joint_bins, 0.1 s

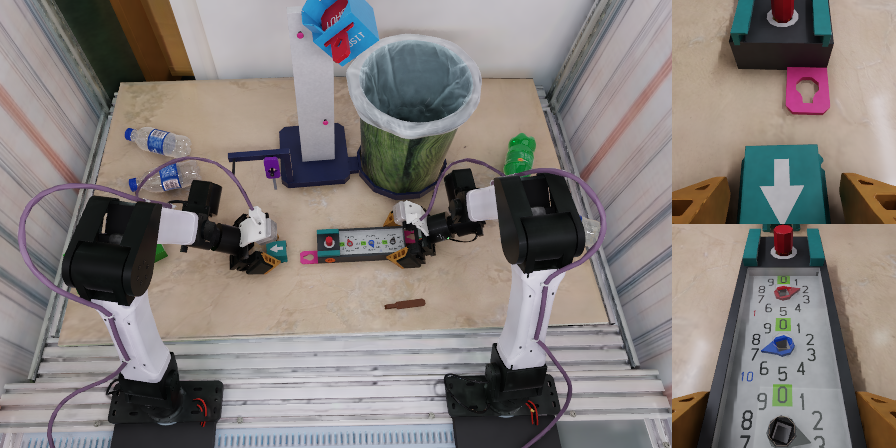R joints 6 118 56 -20 -61 -81, 320 -125 22, -2 88 -48, 100 2 0, 68. L joints -9 109 46 -8 50 65, 306 124 21, 8 -79 -61, -100 -9 0, 51. Camera -168 -5 967, 49 0 -87, -2 -100 -1

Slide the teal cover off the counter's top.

128 128 128 128 128 128 74 132 123 130 110 128 136 142
